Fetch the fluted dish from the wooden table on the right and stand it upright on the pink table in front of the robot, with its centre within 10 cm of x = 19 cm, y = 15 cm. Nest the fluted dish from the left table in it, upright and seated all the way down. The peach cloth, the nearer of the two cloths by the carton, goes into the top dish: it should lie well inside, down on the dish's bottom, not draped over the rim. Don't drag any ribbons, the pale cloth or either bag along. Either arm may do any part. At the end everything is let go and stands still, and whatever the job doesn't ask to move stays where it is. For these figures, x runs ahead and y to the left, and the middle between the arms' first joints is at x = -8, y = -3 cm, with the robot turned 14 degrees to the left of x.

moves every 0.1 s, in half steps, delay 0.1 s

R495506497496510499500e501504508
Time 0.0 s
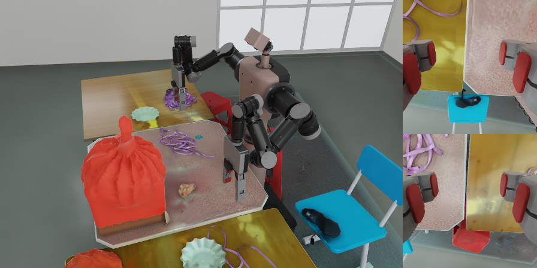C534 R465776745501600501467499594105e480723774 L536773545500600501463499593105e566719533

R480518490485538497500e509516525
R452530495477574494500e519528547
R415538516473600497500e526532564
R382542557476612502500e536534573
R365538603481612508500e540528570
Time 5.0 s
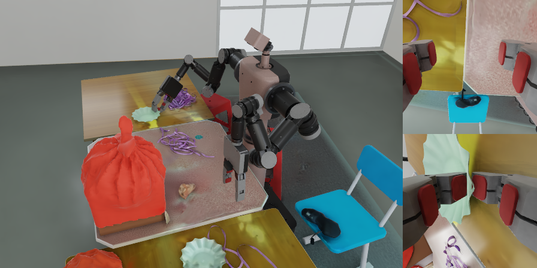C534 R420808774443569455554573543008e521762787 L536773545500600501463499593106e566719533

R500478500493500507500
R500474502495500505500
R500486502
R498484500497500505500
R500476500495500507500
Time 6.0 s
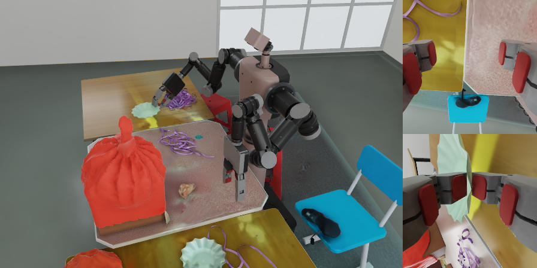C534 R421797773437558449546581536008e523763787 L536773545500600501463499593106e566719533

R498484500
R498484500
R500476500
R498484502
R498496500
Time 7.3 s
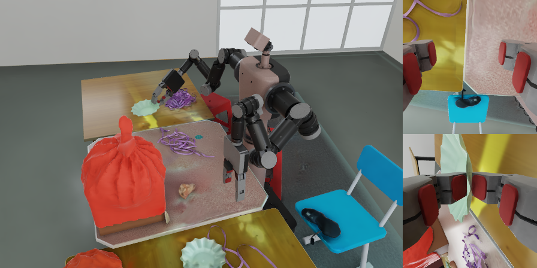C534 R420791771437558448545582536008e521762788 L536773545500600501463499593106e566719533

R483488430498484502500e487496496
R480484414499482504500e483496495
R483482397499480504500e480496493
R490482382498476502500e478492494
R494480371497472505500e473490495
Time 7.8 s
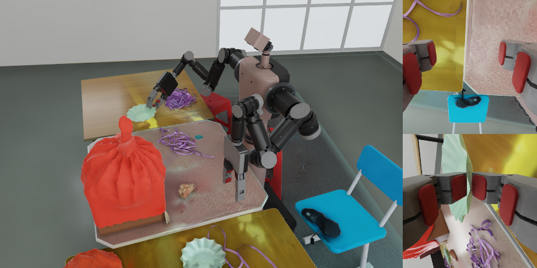C534 R415787748445555437536583542008e516760787 L536773545500600501463499593106e566719533

R504478357497470505500e472490491
R514476349497470505500e469490487
R527476342497468505500e469488487
R543478337496466503500e465486486
R559478338498464502500e464484482
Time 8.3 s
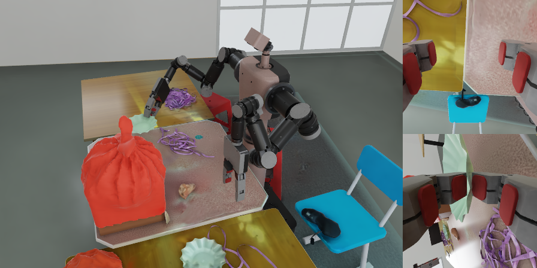C534 R418781707463551422519586547008e508757784 L536773545500600501463499593106e566719533

R576482339498464502500e466484480
R589484345498464502500e470486479
R603490355498464502500e470484479
R615494364498466502500e472484479
R626500379500466500500e473484477
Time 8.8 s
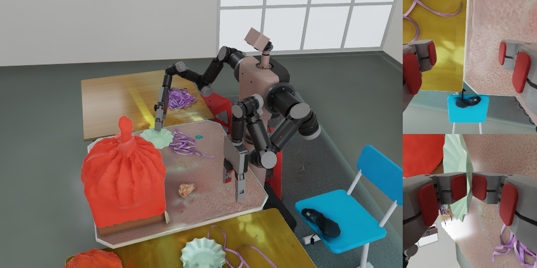C534 R441777665490549413500587549008e499753779 L536773545500600501463499593106e566719533

R632504392502466500500e471480473
R635508407502468500500e472480473
R636514424502470500500e477482474
R635520438504470497500e479482473
R628522454506472497500e481482473
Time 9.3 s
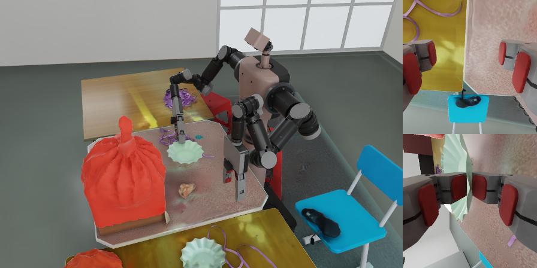C534 R477779639517550415486587548008e492748772 L536773545500600501463499593106e566719533

R616522466504476499500e485486476
R605524476504480499500e488488482
R595524486506482499500e489488484
R580520493504484499500e491490485
R560516497504488499500e494492489
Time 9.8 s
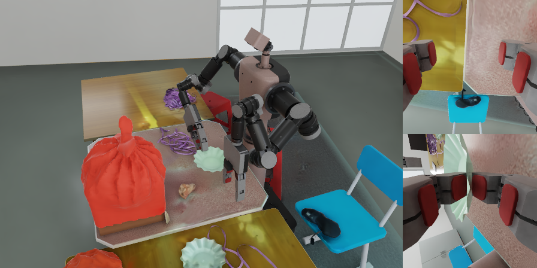C534 R506785631535553422478585548008e488744767 L536773545500600501463499593106e566719533

R543514500504492499500e496494491
R524508500e499498496
R508504500e500500500
hold
hold
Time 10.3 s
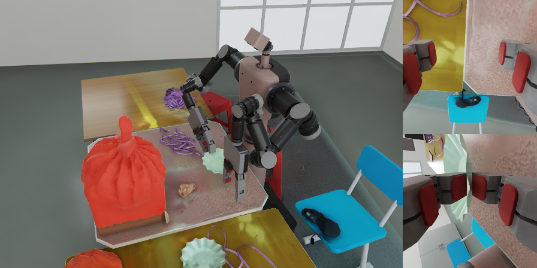C534 R515787630539554425476584548008e488744765 L536773545500600501463499593106e566719533

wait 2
R496538501502500502500e511516494
R493614505509500506500e534544484
R500626510513500506500e539548480
R507560505506500501500e520524488
R502510500
hold
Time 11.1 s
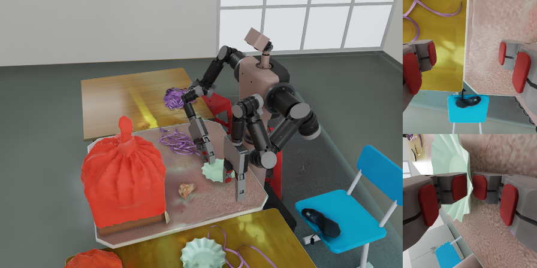C534 R514807632537560429473580553008e493751762 L536773545500600501463499593106e566719533

hold
hold
R497492507500498500540
R492484514500498500540
R491480516505500503540e506504497
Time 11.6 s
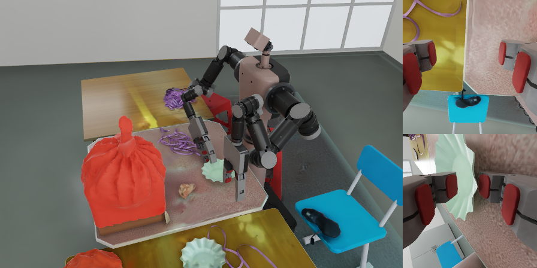C534 R514804632538559429473581552039e493750762 L536773545500600501463499593106e566719533

R491480516511502506540e505504485
R492476512509500504540
R491478516507498505529
R494488509505500503515e504504489
R494490509500500502505e513514493
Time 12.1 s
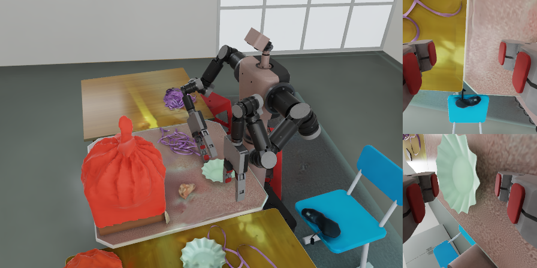C534 R512799636535565433470576558101e491748761 L536773545500600501463499593106e566719533

R492482514
R495488507
R495486505
R496478509
R495486507e503504495
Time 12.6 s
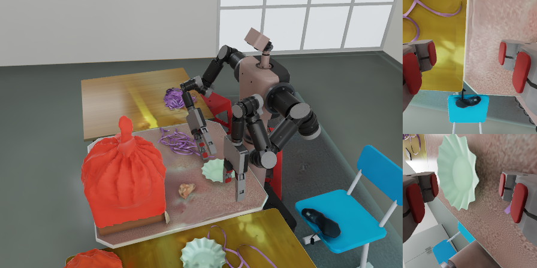C534 R510796639535566434469575558106e492749761 L536773545500600501463499593106e566719533

R498496502e509508492
hold
hold
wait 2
R491492518502502498500e499500514
R472472566501506494500e496496554
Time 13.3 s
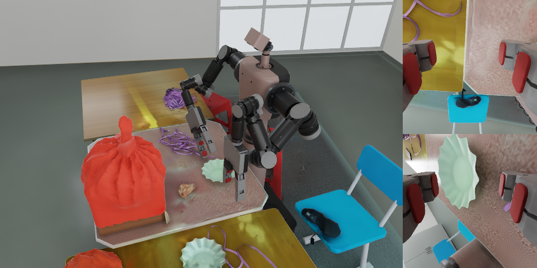C534 R510794641535566434470575559106e493749763 L536773545500600501463499593106e566719533

R457450616499510494500e496490596
R456442643500508500500e499480614
R468450634503504507500e502472599
R482470589503502507500e504478562
R492490534e502490524
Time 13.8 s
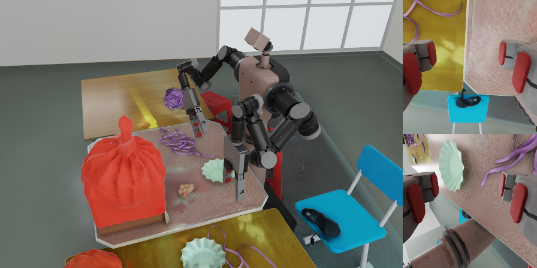C534 R501781670532566432473575561106e492746783 L536773545500600501463499593106e566719533

R497500507
hold
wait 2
L496506501504492501500e506504497
L482522499513468504500e520518486
L463540487522438506500e538530477
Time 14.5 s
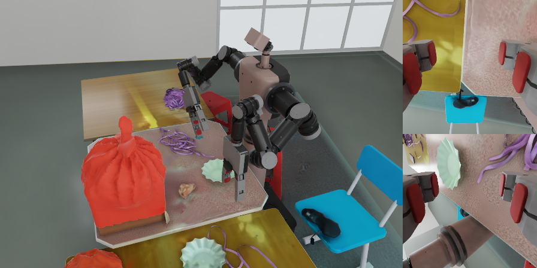C534 R501781673532567433473574561106e493745786 L535774546499600504457496590106e568720532

L449552455524416510500e557538469
L443560405521402512500e569540467
L454564352512396512500e576536470
L479558315504402511500e574528474
L508548305496416511500e569520479
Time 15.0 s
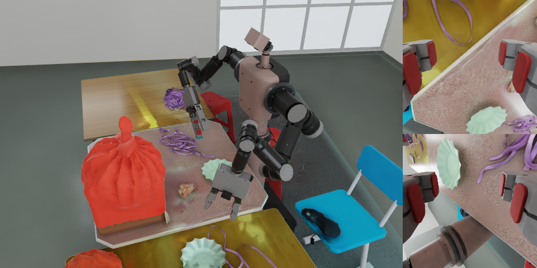C534 R501781673532567433473574561106e493745786 L520788521478597511406476525106e583729525

L526532332491434508500e554512484
L525518396493462503500e533506492
L513506461496488501500e511500496
L503500493
hold
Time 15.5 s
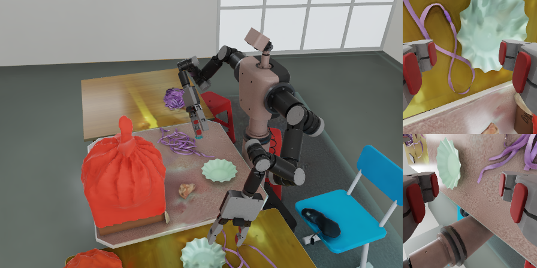C534 R501781673532567433473574561106e493745786 L524794491472596496405471487106e593732521

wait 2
L493518495e498504502
L478558482502498500500e497512507
L476588470e498518509
L489574476e500516508
L500532492e501510504
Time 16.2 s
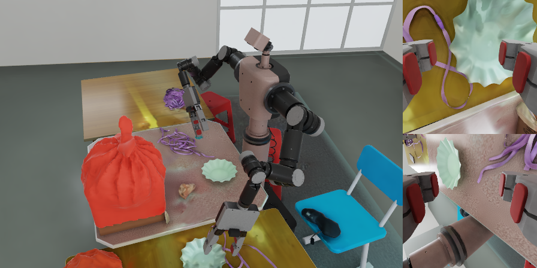C534 R501781673532567433473574561106e493745786 L520806487471596496405471486106e593734522

L500506500
hold
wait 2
L502508502498500500493
L502516502498500500493
L502514502500500500487
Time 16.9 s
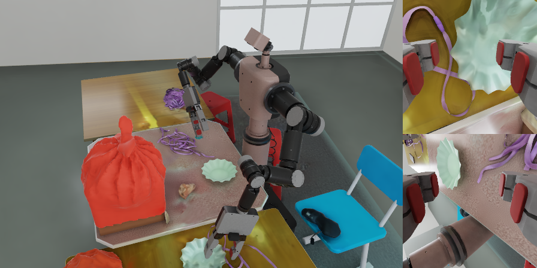C534 R501781673532567433473574561106e493745786 L520810486471596495405471486097e593736523

L500506502502500500493
L500506500500500500487
L500508500500500500487
L500510502500500500487
L500510500500500500487
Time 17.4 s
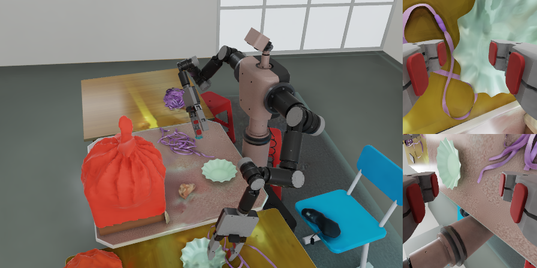C534 R501781673532567433473574561106e493745786 L520813486472596496405471486067e594737524

L500508500500500500487
L500504500500502500493
L500502500500500500487
L500500500500500500487
L500502502499500514487
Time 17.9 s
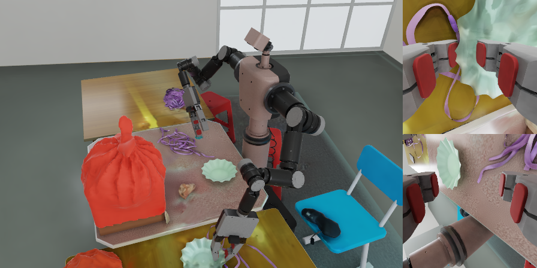C534 R501781673532567433473574561106e493745786 L520814486471596496405471486034e596739525

L500500500495500529487
L508506500496500531495
L506506501496500531490
L504502499496498533505
L506504501496498533500
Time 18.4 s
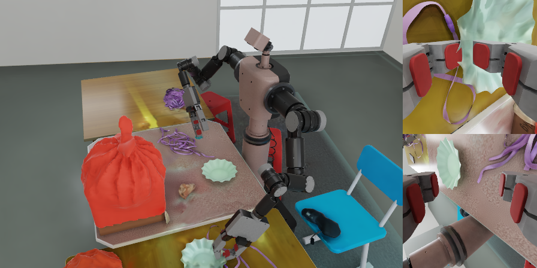C534 R501781673532567433473574561106e493745786 L519813486446584492417446489011e611753534

L506504501496498531500
L507502503498498531500
L506494499498498523500
L504486499500498512500
L500478502500500508500
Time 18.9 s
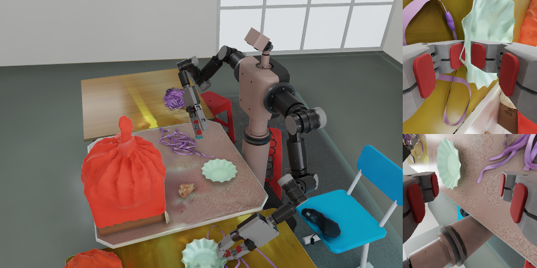C534 R501781673532567433473574561106e493745786 L520812487427567489434426490010e621762548

L500474500498500509500
L502486500
L502486500501500506500
L500476500500500508500
L500484498
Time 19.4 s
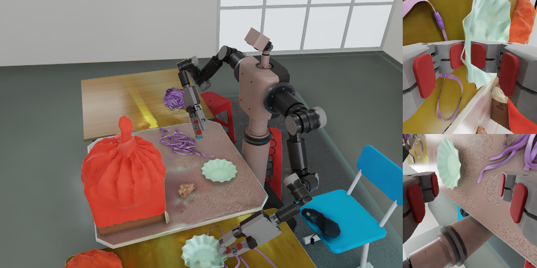C534 R501781673532567433473574561106e493745786 L520807487422562489439421491010e623763550

L506486499499500504500
L513478502500500508500
L514478501
L514478501
L514476501
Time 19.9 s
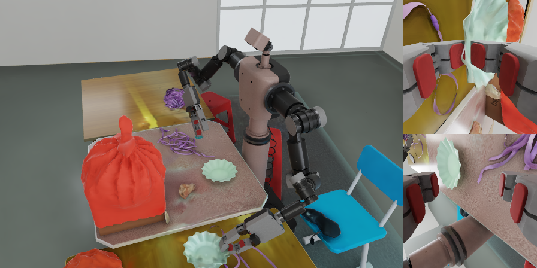C534 R501781673532567433473574561106e493745786 L522801487419558489443418491010e625763551

L514476499
L508486500
L508486500
L513480502
L514476499
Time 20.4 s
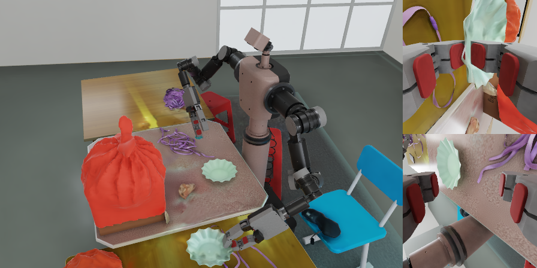C534 R501781673532567433473574561106e493745786 L525796487419558489443418491010e627762550

L512476500
L506488501
L508486500
L513480502
L514476499
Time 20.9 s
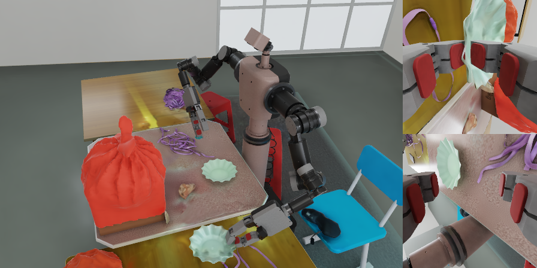C534 R501781673532567433473574561106e493745786 L528791488419558489443418491010e628761549

L514476501
L508488500
L508486500
L513480502
L508486499
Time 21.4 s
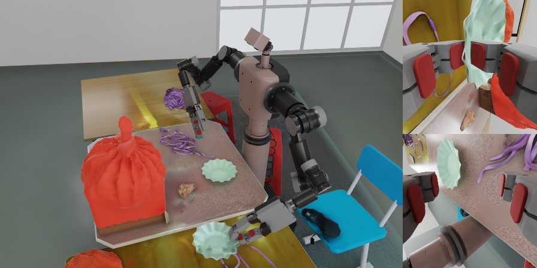C534 R501781673532567433473574561106e493745786 L531786488419558489443418491010e629760547

L502496498
hold
hold
L494504509500504500500e498502500
L478514535504510499500e487502498
L458524567508520499500e477504496
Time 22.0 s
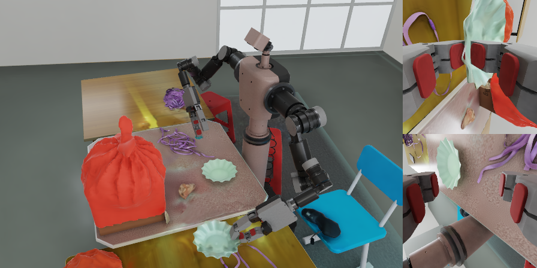C534 R501781673532567433473574561106e493745786 L531786489419558490442419492010e629759546

L437530599508532499500e466504492
L427530632510540498500e454506492
L424526659510548498500e443504490
L428518680508558500500e437500487
L440508692506564501500e428496487
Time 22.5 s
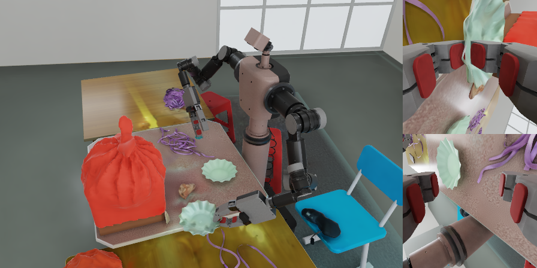C534 R501781673532567433473574561106e493745786 L514793524423559525441420507010e617760544

L458500699502568502500e422492488
L478490697498570502500e421486490
L500486685496572503500e419480491
L521486667493572503500e419476493
L537486642489568504500e424472496
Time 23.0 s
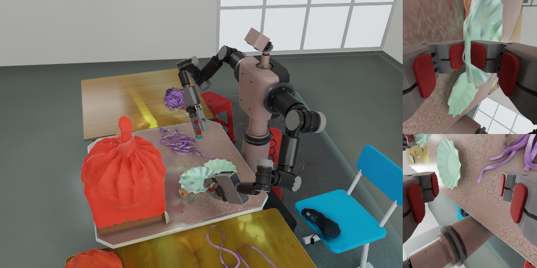C534 R501781673532567433473574561106e493745786 L509793576455559567459420543010e597757542

L548490615487564505500e429470499
L553494588486558503500e435468500
L550496562486550503500e445468500
L544498539486542503500e456472502
L533500522490530502500e468478502
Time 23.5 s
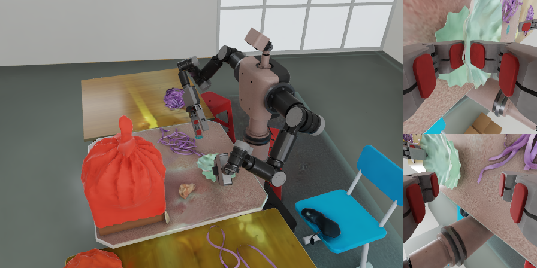C534 R501781673532567433473574561106e493745786 L522791601493567574492426567010e580749541

L517500513494516501500e484490501
L505500505498506500500e494496501
hold
hold
hold
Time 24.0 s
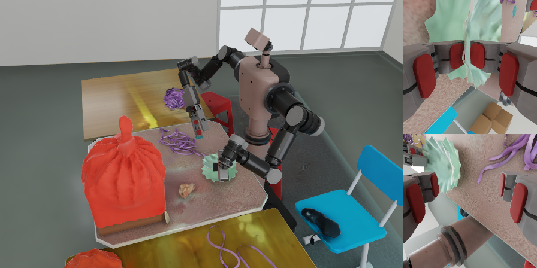C534 R501781673532567433473574561106e493745786 L525791603500570572500428570010e576746542

hold
L500508498498500500500e502502500
L497524494494500501500e500504502
L495528493492502501500e499502504
L499514496e496500503
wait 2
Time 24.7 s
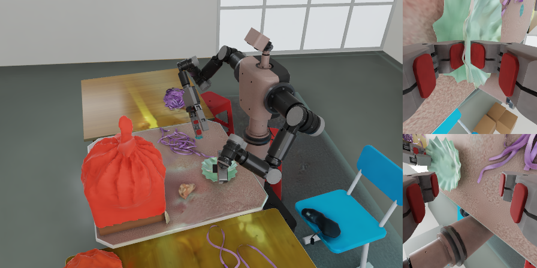C534 R501781673532567433473574561106e493745786 L525795603500573569501431573010e576747542

hold
hold
L499488496496500499540
L499478492494500499540
L499486494496500501540
L500486490488500500540
